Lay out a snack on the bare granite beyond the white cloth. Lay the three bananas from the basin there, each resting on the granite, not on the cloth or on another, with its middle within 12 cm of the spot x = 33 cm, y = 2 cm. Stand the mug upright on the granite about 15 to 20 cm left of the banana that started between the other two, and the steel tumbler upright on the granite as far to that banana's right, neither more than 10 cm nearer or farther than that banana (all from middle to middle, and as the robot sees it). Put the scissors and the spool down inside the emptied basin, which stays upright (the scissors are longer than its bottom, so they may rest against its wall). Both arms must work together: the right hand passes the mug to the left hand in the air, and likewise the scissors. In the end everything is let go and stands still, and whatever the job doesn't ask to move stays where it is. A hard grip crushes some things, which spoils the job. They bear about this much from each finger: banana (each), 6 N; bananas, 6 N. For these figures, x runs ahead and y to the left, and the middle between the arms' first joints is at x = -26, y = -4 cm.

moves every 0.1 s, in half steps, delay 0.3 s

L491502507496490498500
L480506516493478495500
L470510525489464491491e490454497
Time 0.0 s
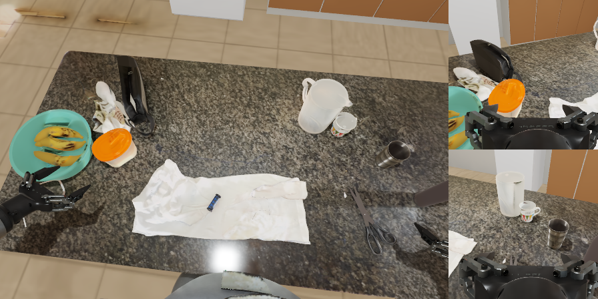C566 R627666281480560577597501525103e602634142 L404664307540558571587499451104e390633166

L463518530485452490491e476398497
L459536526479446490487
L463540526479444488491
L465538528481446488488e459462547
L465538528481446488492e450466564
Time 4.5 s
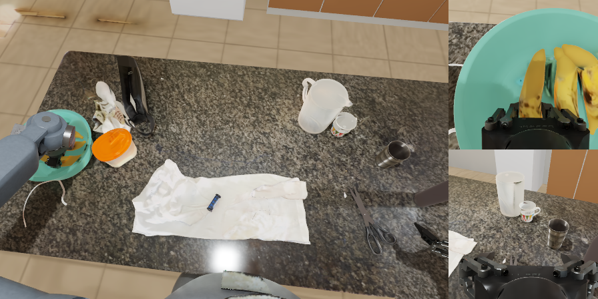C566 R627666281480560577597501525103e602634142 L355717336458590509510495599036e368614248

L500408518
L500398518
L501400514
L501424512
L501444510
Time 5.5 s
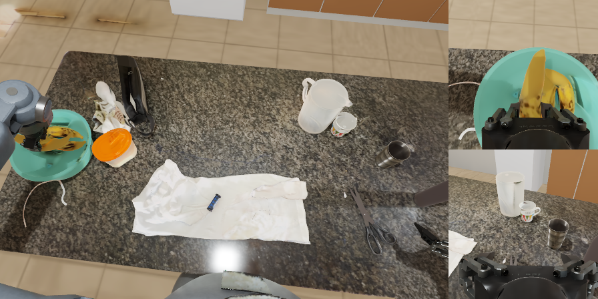C566 R627666281480560577597501525103e602634142 L354689339458591509510495599034e367612245

L500496502
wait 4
L524488503500506500500
L549474507500514500500
L590460511500526500500
L618452512500532500500
L638456510502538500500
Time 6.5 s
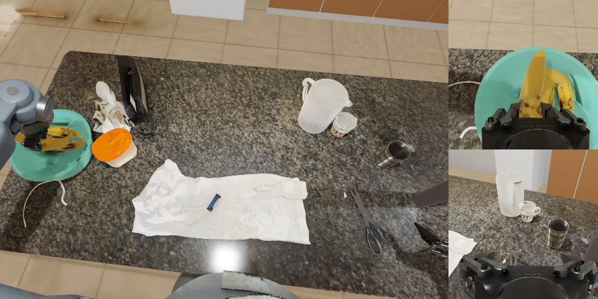C566 R627666281480560577597501525103e602634142 L357687339459590510512495599034e367611245

L639462505502538500500
L644490493498536500500
L644502489500536500500
L645520485500538500500
L643526485500538500500
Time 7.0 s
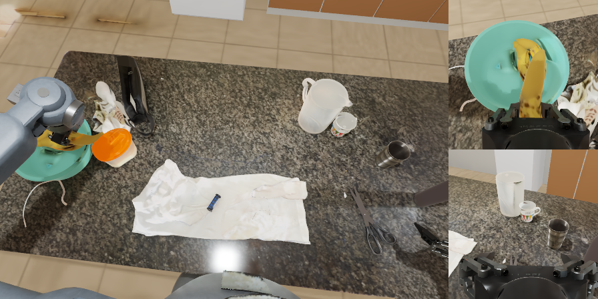C566 R627666281480560577597501525103e602634142 L387678341463591521539495592034e368604248

L644526491498538500500
L642526495498538500500
L643526503498536500500
L641530503498536500500
L638528512500536500500
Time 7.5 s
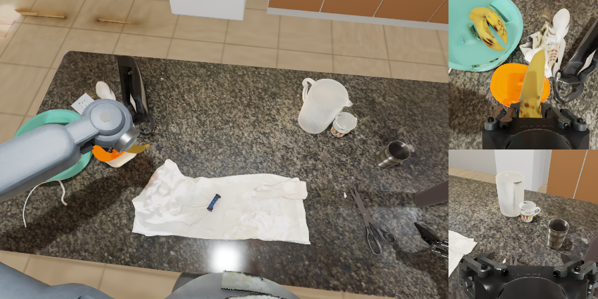C566 R627666281480560577597501525103e602634142 L423682339472590532566494575034e374599261

L636528514500536500500
L637526522498534500500
L635528526498534500500
L634526532500534500500
L632528532500534500500e581538566
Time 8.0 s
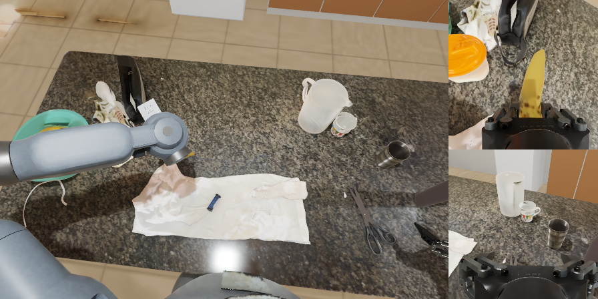C566 R627666281480560577597501525103e602634142 L459688342483590539587494550034e390595283

L633526538500534500500e581548560
L631530539498534500500
L631532543500534500500
L627536545500532500500
L606554537498530500500e574564530
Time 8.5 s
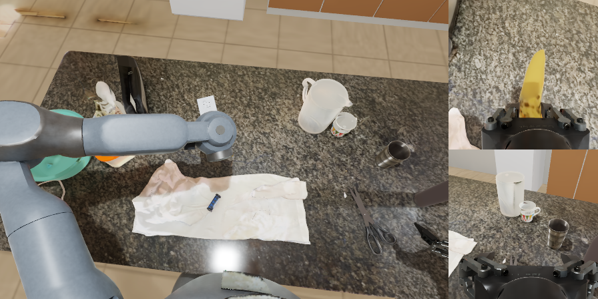C566 R627666281480560577597501525103e602634142 L493695350496591542598495520034e411601300

L586566533500528500500e556576520
L548580515498518500500
L523574506498512500500
L502556502
L500540498
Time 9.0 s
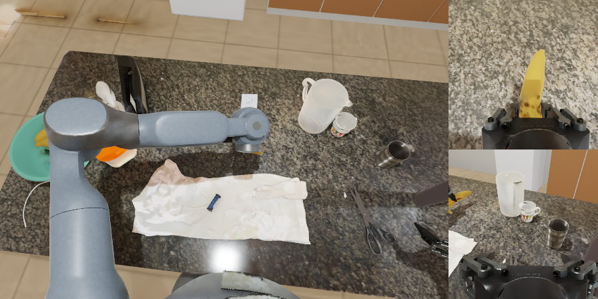C566 R627666281480560577597501525103e602634142 L521707359509590542599495491034e429612308

L502520498500500500514
L500510500500500500513
L502504498500500500510
L502504498
L502504498
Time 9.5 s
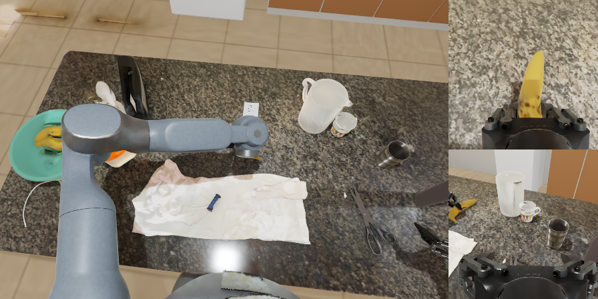C566 R627666281480560577597501525103e602634142 L522716360510590542599495488041e432617309

L502504498
L500504498
hold
hold
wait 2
R504504524498508500500 L497480490
